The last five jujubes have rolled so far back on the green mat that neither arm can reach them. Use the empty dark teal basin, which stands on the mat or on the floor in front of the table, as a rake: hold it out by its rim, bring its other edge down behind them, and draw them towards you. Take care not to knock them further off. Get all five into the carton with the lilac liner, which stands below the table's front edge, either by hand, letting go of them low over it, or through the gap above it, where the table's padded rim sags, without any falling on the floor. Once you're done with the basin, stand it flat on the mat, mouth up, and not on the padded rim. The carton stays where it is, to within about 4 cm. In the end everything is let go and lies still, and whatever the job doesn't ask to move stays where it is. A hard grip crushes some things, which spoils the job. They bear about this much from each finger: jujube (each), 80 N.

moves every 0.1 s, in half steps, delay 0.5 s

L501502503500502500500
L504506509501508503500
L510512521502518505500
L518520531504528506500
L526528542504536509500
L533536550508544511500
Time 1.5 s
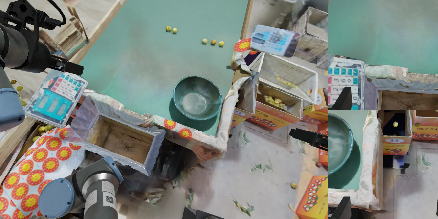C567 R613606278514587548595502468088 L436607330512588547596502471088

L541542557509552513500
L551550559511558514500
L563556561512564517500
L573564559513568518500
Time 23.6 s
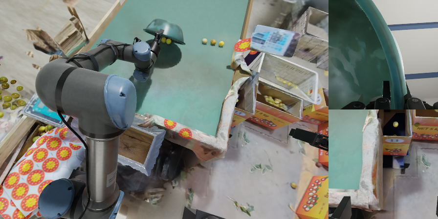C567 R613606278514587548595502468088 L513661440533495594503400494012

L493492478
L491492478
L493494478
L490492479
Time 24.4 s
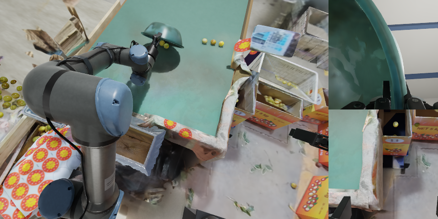C567 R613606278514587548595502468088 L510660433533497594504400496012

L493492478
L492492480
L491492478498500499490
L490492479
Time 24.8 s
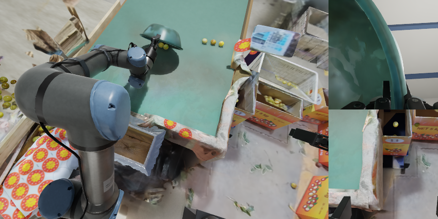C567 R613606278514587548595502468088 L509660429533497594504400496012

L493494478
L489494477
L493494478
L492494480
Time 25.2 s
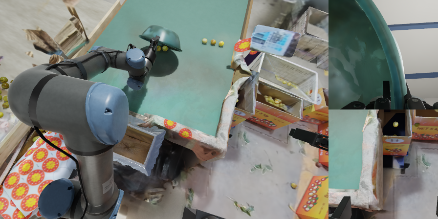C567 R613606278514587548595502468088 L507659425533499594505400497012

L491494478
L493494478
L490494479
L491496478
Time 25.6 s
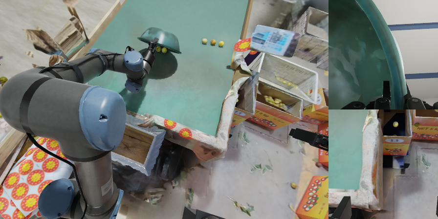C567 R613606278514587548595502468088 L506659421533499594504400498012

L493496478
L493494478
L490494475
L490494479
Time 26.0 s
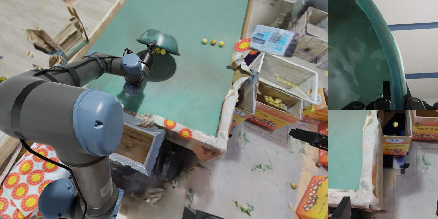C567 R613606278514587548595502468088 L504659418533499594504400498012

L492494480
L491494478
L493494478
L492496480
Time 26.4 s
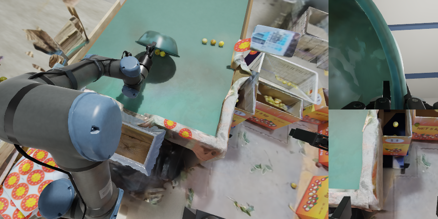C567 R613606278514587548595502468088 L503659414533499594504400498012

L491496478
L492496480
L493494478
L491494478
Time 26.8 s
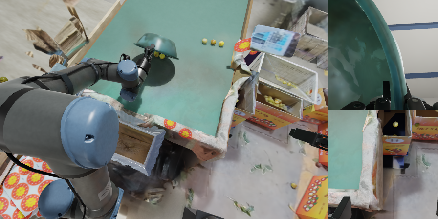C567 R613606278514587548595502468088 L501659410533499594504400498012

L491494478
L490494479
L489496477
L492496480
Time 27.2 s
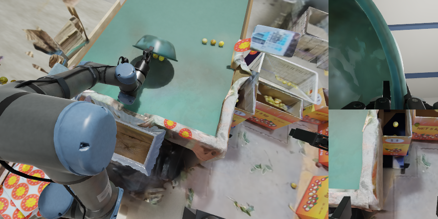C567 R613606278514587548595502468088 L500659406533499594504400498012

L492494480
L492494476
L493494478
L492496480
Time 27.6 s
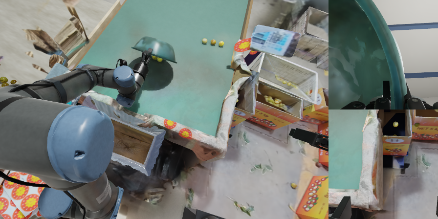C567 R613606278514587548595502468088 L498659402533499594504400498012

L491494478
L500458500
L512422533
L528400573508498497490
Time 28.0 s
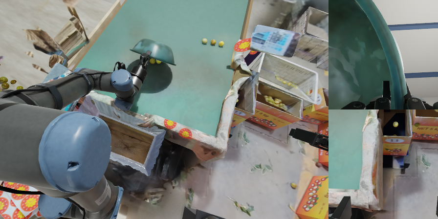C567 R613606278514587548595502468088 L496659398533499594504400498012

L538408584512496495490
L545416592513494491490
L544420594511492492490
L544422594511492492490
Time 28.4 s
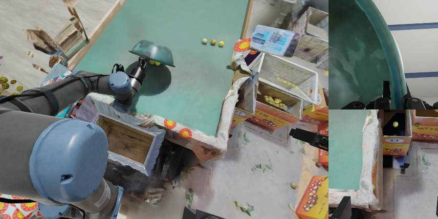C567 R613606278514587548595502468088 L496656397533500594504400498012

L546420595513494493490
L546420595513494491490
L546420595513494493490
L544422594513492493490
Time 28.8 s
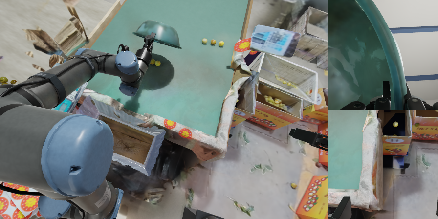C567 R613606278514587548595502468088 L502639412530492595501400492012

L544420594513494493490
L544422594513492491490
L546420595512494490490
L531450558507496495490
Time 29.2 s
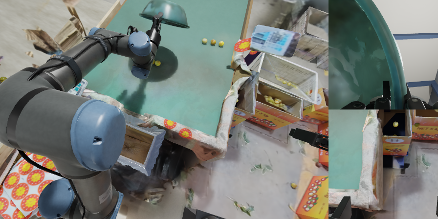C567 R613606278514587548595502468088 L510625430526484595497401484012

L512478524
hold
L501494498
L501494498
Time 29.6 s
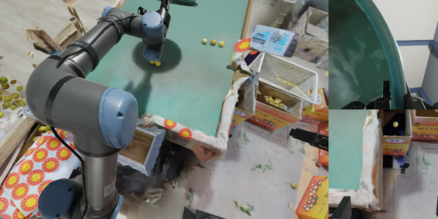C567 R613606278514587548595502468088 L518610447520475595493403476012

L501494498
L501494498
L500494500
L500496500
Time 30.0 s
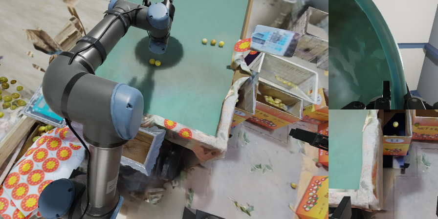C567 R613606278514587548595502468088 L521607452519473594491404474012

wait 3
L512508504
L545528518499506502490
L591560537501516503490
L637600552500524504490
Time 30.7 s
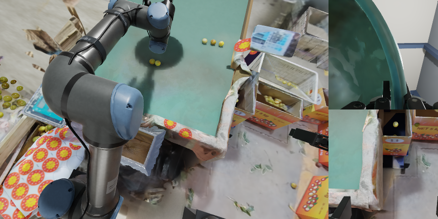C567 R613606278514587548595502468088 L521606452519473594491404474012

L670630550502528505490
L688656540502532505490
L694674520501534507490
L690682502502534505490
L673678482502530505490
L645662470500526504490
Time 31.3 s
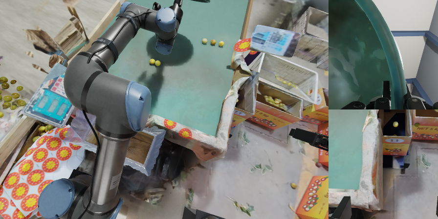C567 R613606278514587548595502468088 L538617459529472592490404474012

L609630466500522504490
L568588476499514502490
L530546489499506502490
L508516497
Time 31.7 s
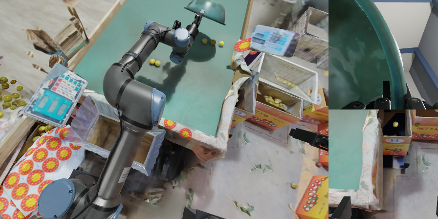C567 R613606278514587548595502468088 L573646462548472583488404474012

L500510500
L500508500
L500508500
L500508500
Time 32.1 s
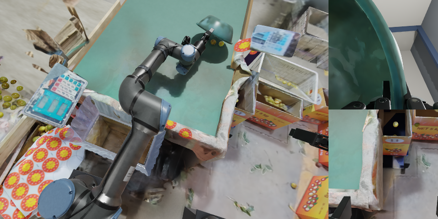C567 R613606278514587548595502468088 L591666457558473576487404475012

L500508500
L500506500
hold
hold
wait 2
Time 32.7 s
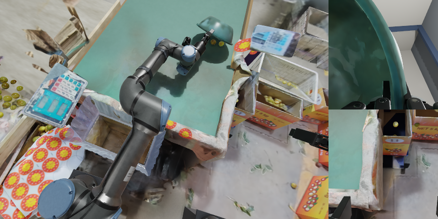C567 R613606278514587548595502468088 L592667457559473576488404476012

hold
L493506492
L486512484
L486508484
L480496486
L479494485
L479494485
